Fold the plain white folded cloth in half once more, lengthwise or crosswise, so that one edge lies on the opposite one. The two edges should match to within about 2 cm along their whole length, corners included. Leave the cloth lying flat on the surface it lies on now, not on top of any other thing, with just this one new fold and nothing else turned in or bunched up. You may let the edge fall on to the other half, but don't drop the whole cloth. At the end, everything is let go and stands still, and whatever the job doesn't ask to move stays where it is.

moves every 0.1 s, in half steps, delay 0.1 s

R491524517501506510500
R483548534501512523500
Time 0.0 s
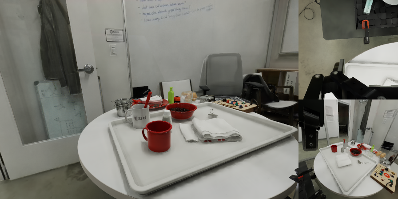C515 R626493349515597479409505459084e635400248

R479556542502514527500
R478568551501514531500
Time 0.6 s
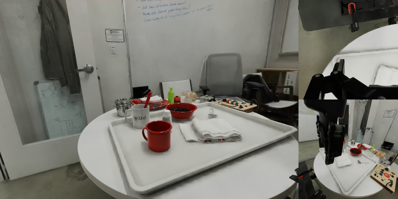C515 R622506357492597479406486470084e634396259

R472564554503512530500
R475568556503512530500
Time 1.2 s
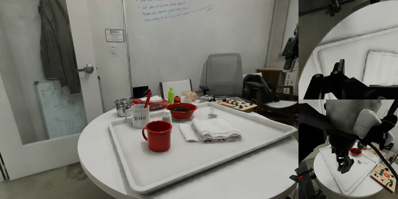C515 R614520365465592482409462481084e633394277

R482564564504512526500
R482572566504512526500
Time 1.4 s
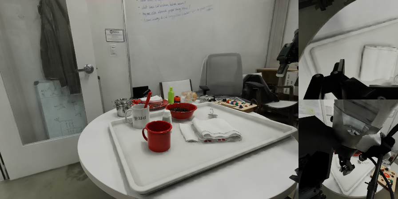C515 R612523368458589483412456484084e632394283

R481578568506514525500
R483570561505512524500
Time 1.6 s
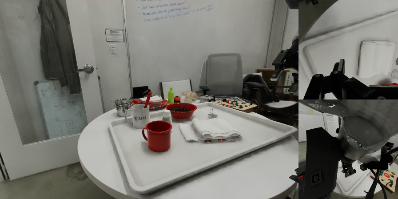C515 R609529372449585486416447489084e628395293

R482576560503512524500
R477572555504510526500
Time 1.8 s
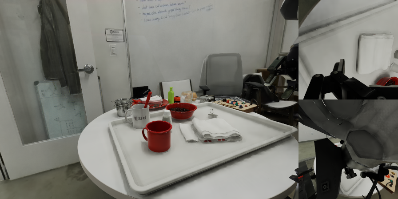C515 R608534375443581490419442492084e624396301

R476566553504510526500
R487548541501506518500
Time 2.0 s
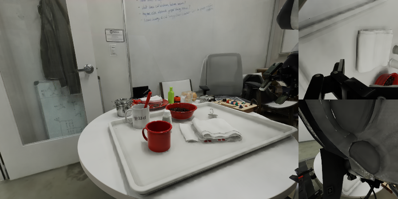C515 R605539378437577492423436495084e620399309

R487542535503504516500
R484532532503504516500
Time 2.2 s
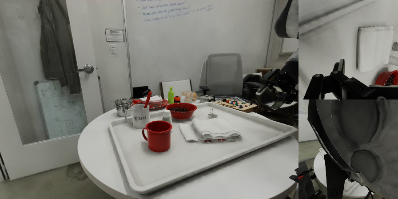C515 R604544379434574493426433497084e618402315

R482526530505504517500
R485524525505504515500
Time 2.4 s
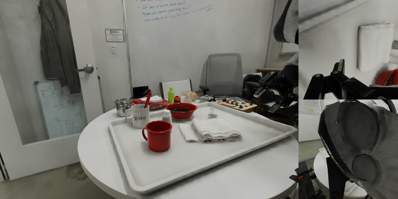C515 R603546381431572494428431498084e616404319

R488520522504504513500
R490518522503504511500
